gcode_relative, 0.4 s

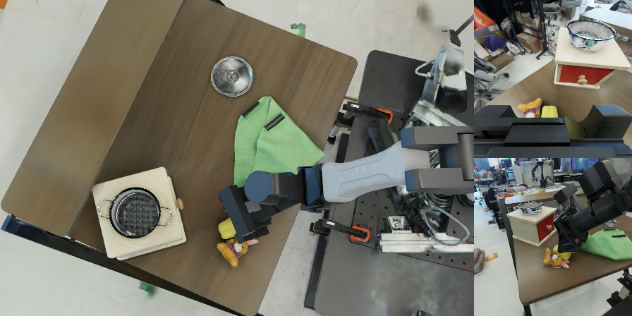R 453 194 41, 61 50 -61, 64 -77 0, 54. Camera 417 316 1199, 6 -22 -97, -96 -28 1

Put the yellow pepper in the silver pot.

G91 G1 X0.7 Y1.1 Z-4.7 A-0.1 B0.4 C0.0 S55.6
